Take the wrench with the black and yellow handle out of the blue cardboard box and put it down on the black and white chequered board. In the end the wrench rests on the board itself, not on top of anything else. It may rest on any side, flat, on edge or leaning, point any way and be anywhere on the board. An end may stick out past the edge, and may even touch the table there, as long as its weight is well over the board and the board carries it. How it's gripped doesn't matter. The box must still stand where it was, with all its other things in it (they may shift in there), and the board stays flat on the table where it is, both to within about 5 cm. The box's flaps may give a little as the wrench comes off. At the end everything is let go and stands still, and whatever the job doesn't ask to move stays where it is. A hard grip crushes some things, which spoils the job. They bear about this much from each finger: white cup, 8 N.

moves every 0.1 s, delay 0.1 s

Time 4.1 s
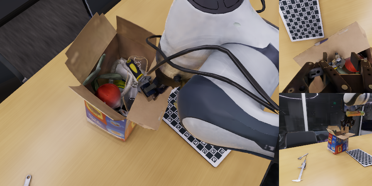C558 R511633333493598521416506446055e608556243

R452500557503515494495
R455503552503513494500
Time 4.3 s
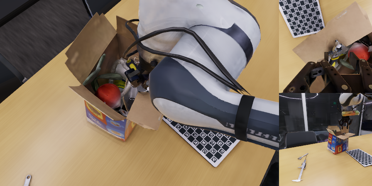C558 R504632341497597523412509453050e600560250

R462503543502510495500
R467502537502508496500
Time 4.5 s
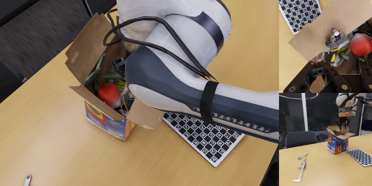C558 R498634347500597524410511458049e592565256

R475500529502505497500
R482498523502504497500
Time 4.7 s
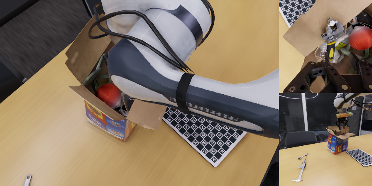C558 R494635352502597524409511461049e586569260

R489496515501503497500
R494495510501502497500
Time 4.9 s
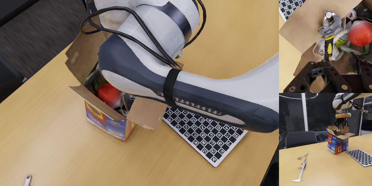C558 R491636354502597524408512462049e583573262

R497494507
R499495505
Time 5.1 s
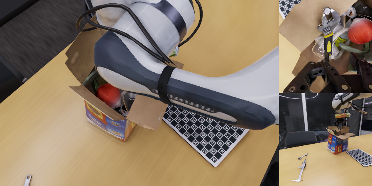C558 R490635355503597524408512462049e582574264

R501496504
R501496503
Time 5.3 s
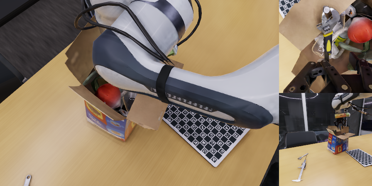C558 R490635356503597524408512463049e581575264

R501497502
R500498502
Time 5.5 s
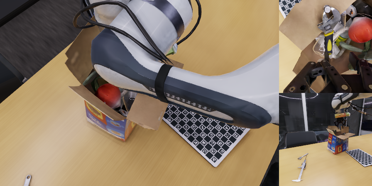C558 R490634356504597524408513463049e581575264

hold
hold
